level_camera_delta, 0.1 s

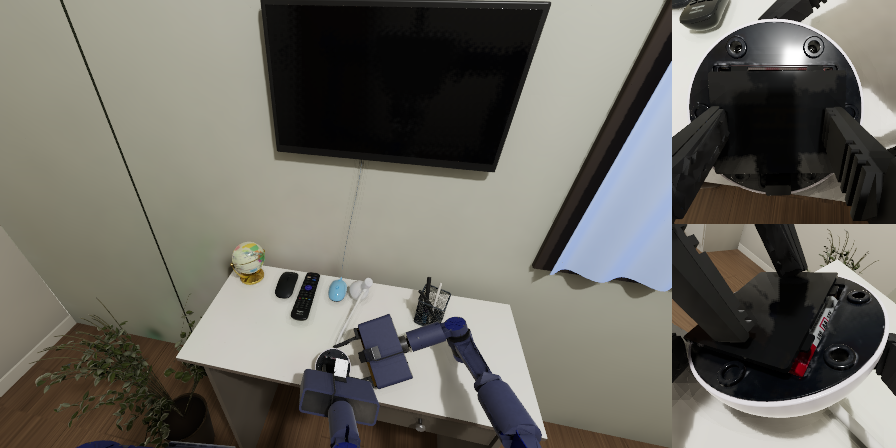R 24 739 424, -93 35 -13, -29 -45 85, 80. L 0 725 396, -7 60 79, 97 23 -8, 42. Base. Camera 783, 0 60 80, 100 -1 0

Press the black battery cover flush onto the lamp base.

R500500500500500500485 L502497505500500500499 B500500500
